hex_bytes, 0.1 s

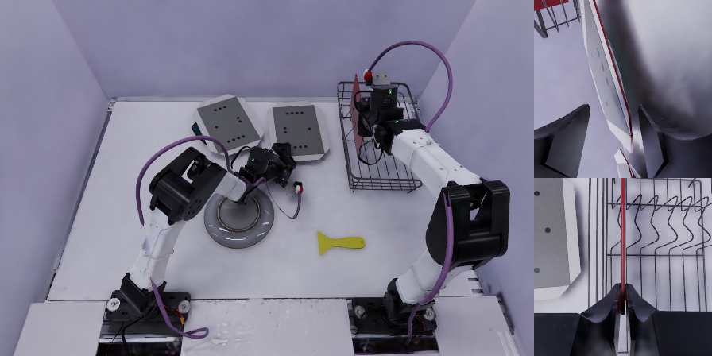R 284 677 597, 8 58 81, 99 -10 -2, 3. L 68 820 597, 72 35 59, -27 94 -23, 50. Camera 855, 1 85 52, 100 -1 0

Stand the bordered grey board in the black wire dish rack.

803804802800800800FFF80080080080080080070E
